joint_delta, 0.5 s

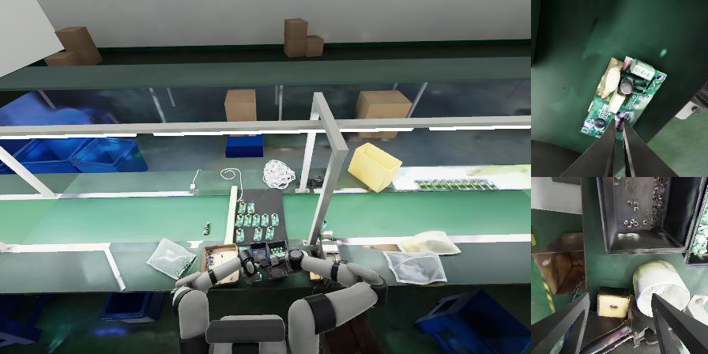R joints -58 62 -80 -128 -14 53 -63, 343 -184 120, 1 -9 -100, 99 11 0, 59. L joints -27 27 -58 -109 48 88 16, 322 44 16, 0 -1 -100, -86 -50 0, 7. Camera -87 -50 1213, 70 0 -71, -1 -100 -1

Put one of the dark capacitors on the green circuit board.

R500500500500500500500501 L502500501500500500501515
